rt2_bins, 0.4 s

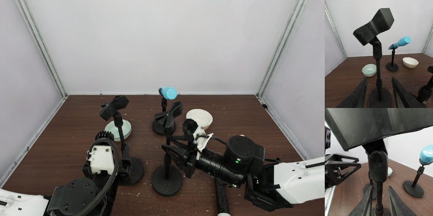R 217 -14 205, 54 84 -3, 84 -54 1, 34. L 199 125 214, 100 -6 -1, -6 -100 -3, 52. Camera -86 8 581, 77 -1 -63, -1 -100 0

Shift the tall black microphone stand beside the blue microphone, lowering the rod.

0 128 128 127 127 128 128 198 128 128 128 128 128 128 113
